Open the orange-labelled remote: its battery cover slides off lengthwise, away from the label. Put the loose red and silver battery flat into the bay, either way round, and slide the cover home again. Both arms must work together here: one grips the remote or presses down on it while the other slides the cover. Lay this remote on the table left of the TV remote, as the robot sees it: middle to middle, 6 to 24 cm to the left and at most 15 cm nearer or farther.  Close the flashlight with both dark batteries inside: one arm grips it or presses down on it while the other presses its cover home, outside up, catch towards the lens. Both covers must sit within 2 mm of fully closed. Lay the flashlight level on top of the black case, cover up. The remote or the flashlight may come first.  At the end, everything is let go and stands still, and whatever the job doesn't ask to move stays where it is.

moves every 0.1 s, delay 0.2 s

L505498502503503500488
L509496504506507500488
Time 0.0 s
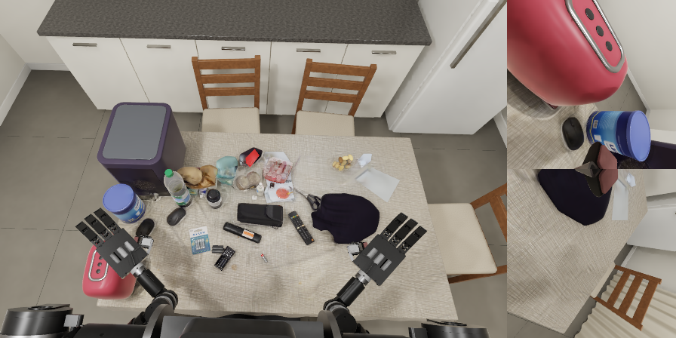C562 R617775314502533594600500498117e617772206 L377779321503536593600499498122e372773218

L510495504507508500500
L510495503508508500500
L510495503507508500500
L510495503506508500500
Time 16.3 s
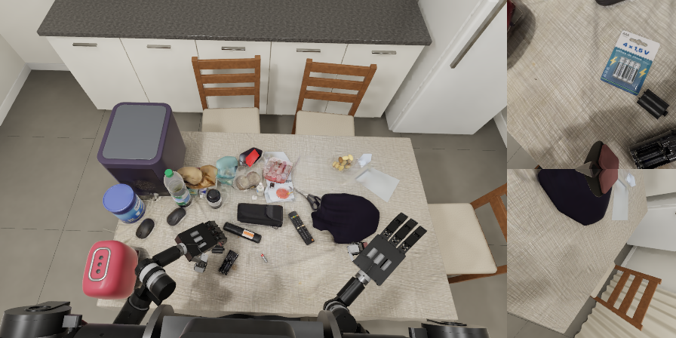C562 R617775314502533594600500498117e617772206 L446817310560567456509439421110e378774227

L495510496
L494511494
L494511494
L494512495
L496508497
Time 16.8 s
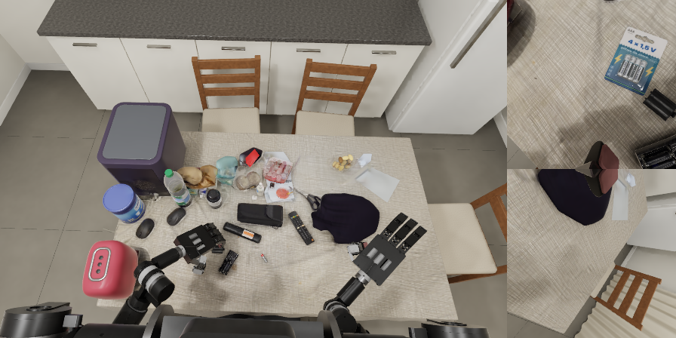C562 R617775314502533594600500498117e617772206 L444820309560567456509440421110e376774225

L497508497e502499493
L497511497e502499491
L498509497
L499507498
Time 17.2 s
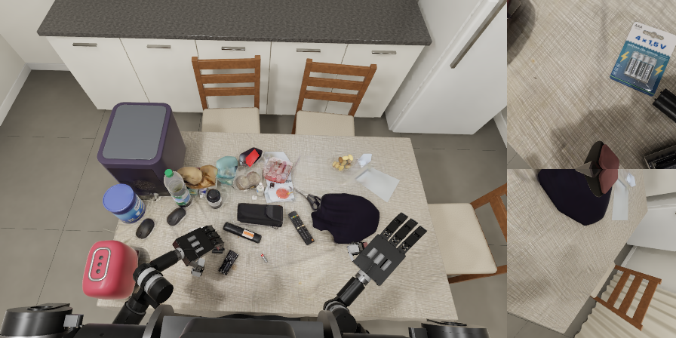C562 R617775314502533594600500498117e617772206 L442825307559567456509440421110e375773222

L499507499
L496504497500504500500
L492502494500507500500
L490500493500509500500
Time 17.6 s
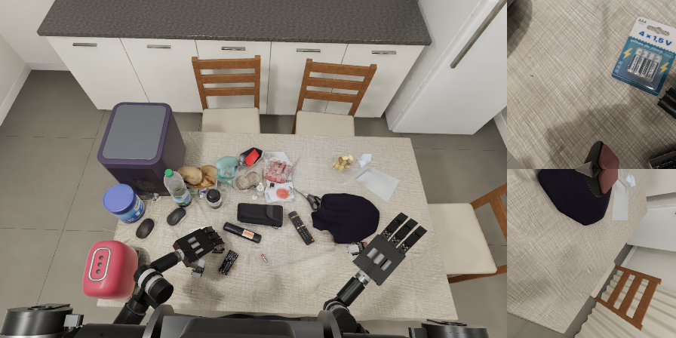C562 R617775314502533594600500498117e617772206 L442828307559567455508440421110e373773222

L489500492500511500500
L491500496500507501500
L491500496500507501500
L490500493500511500500
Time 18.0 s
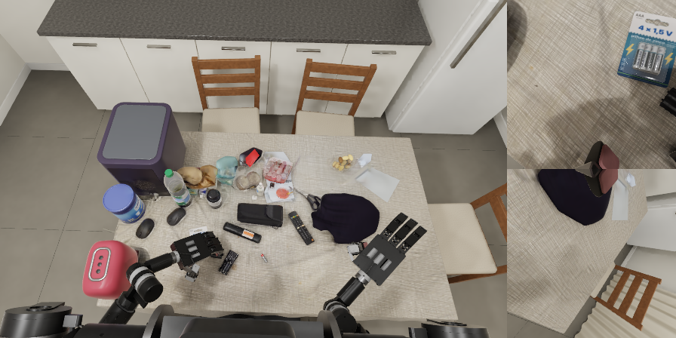C562 R617775314502533594600500498117e617772206 L438828304553567447497440420110e362772226

L490500494500509500500
L490500494500510500500
L489500493500513500500
L490500495500511500500
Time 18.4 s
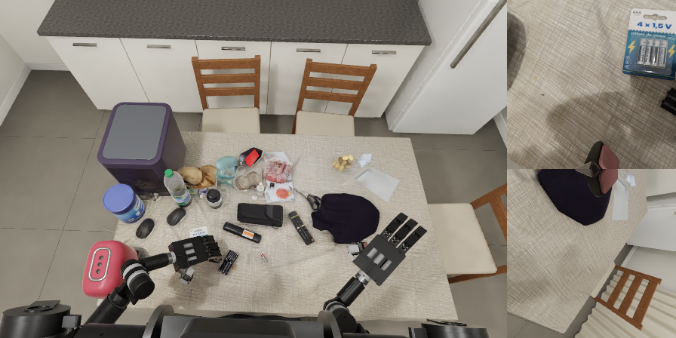C562 R617775314502533594600500498117e617772206 L434828301544567440485440422110e354770231

L490500494500512500500
L489500492500514500500
L491500495500510500500
L492500495500512500500
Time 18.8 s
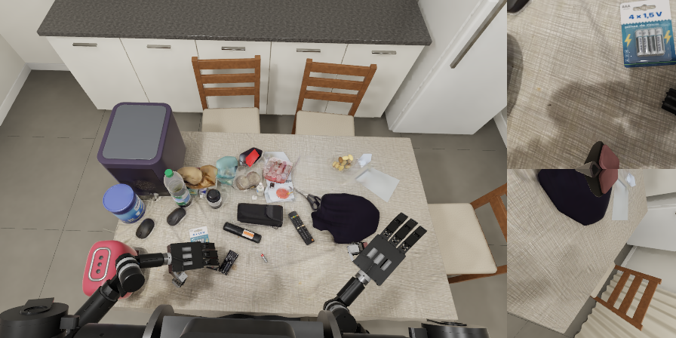C562 R617775314502533594600500498117e617772206 L430828298531567433469440426110e345766238

L491500492500516500500
L494499496500509500500
L494500496500510500500
L492500492500516500500
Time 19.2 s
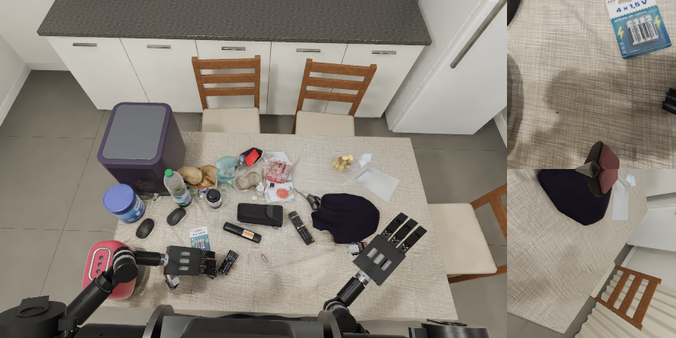C562 R617775314502533594600500498117e617772206 L426828295518567428456440433110e340764243

L493499493499517501500
L494500492500518501500
L495500492500518500500
L496499492499517500500
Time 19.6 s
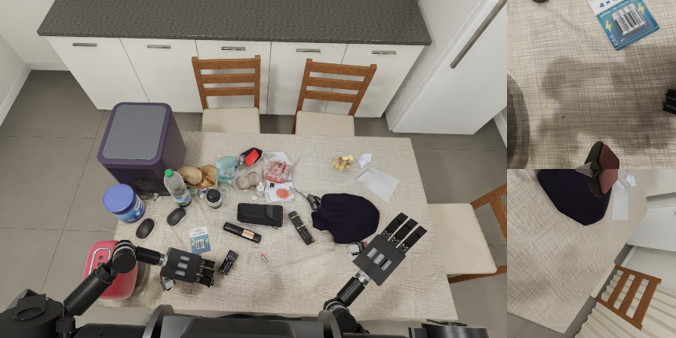C562 R617775314502533594600500498117e617772206 L423828292499567426441440446110e339762251

L498499492500517500500
L499500491500518500500
L500500490500517500500
L501499491500517500500e504496519
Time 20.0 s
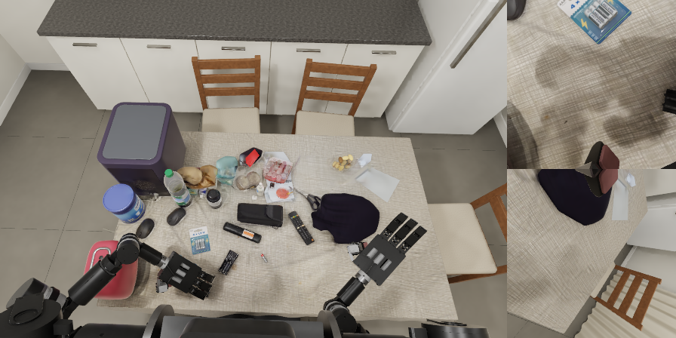C562 R617775314502533594600500498117e617772206 L421828287478567429429440465110e341761259

L501499493500512500500e503496516
L501499497500507500500
L502492497500504500500
L502485498
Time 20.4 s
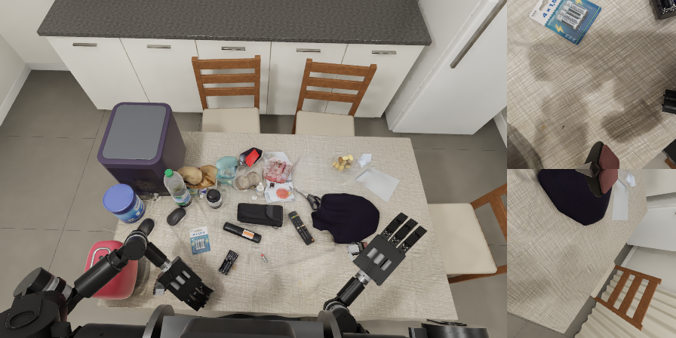C562 R617775314502533594600500498117e617772206 L421828284464567435423440481110e343760265

L506479495
L510474492
L506485496
L501497500
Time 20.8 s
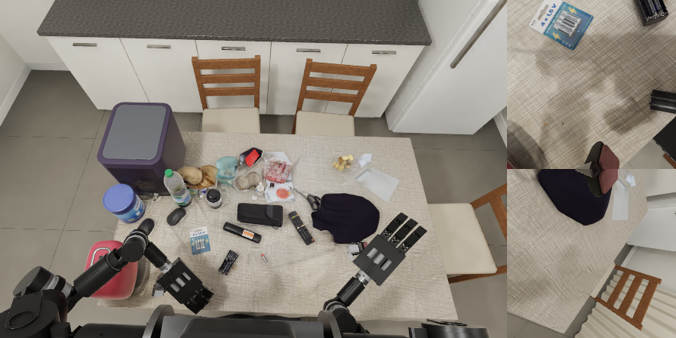C562 R617775314502533594600500498117e617772206 L422822282462566436423439483110e343759267

hold
hold
L499500494499494500500
L498500488499488500500
L498500492499492500500
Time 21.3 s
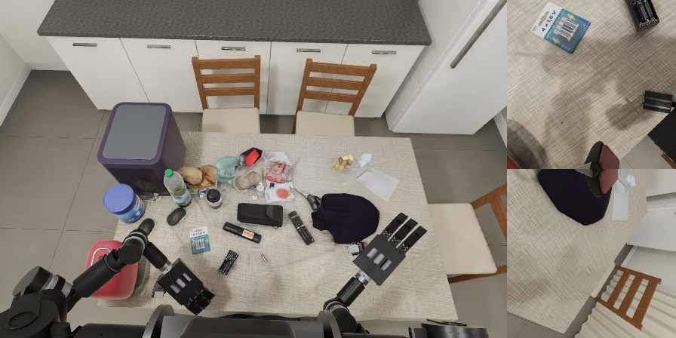C562 R617775314502533594600500498117e617772206 L424818280464567435423439481110e343759266

L498500492499492500500
L498500488499488500500
L497501487499489501500
L497501488499488501500
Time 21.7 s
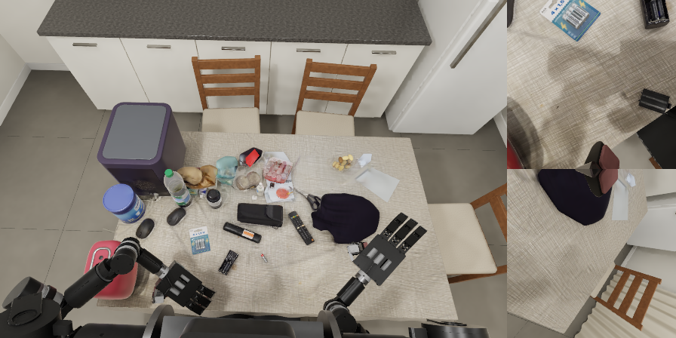C562 R617775314502533594600500498117e617772206 L423818276475566429427439470110e338759258

L497500487499487500500
L497500487498489500500
L497500487498489500500
L497500487499487501500
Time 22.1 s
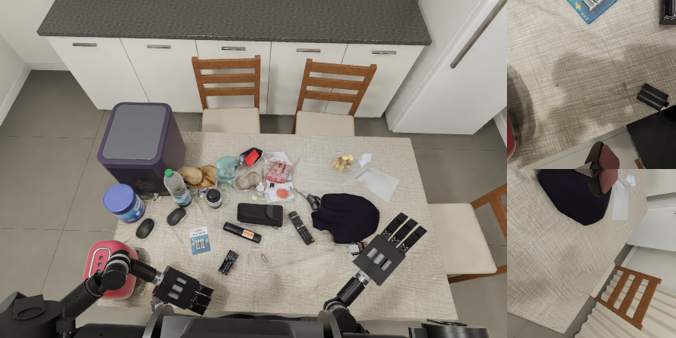C562 R617775314502533594600500498117e617772206 L422818271488564424434438458110e332759246

L497501487499488501500
L497501487499489500500e498498467
L497500486498487500500e499497464
L498500486498488500500
